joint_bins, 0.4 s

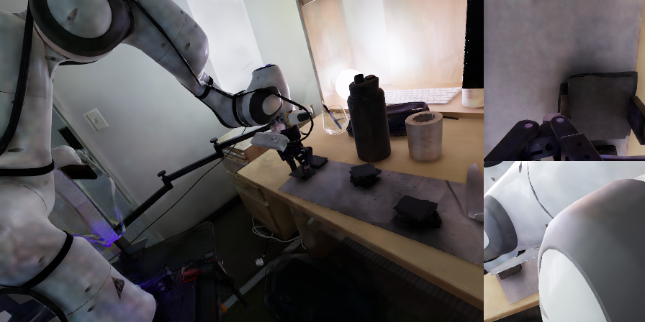R joints 20 37 9 -112 -10 148 7, 541 293 28, 0 0 -100, -44 90 0, 50. Camera 387 -373 457, -1 91 -42, 91 -17 -38

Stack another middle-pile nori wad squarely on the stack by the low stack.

128 128 128 128 128 128 128 29
